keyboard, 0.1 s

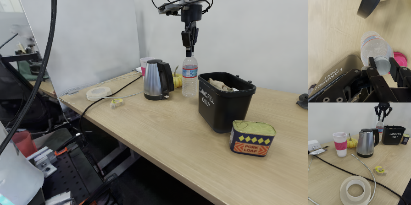R 139 120 643, 1 100 2, 49 -2 87, 28. Camera 356, -3 47 88, 100 6 0

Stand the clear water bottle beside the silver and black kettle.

> d1 f4 w1 x28
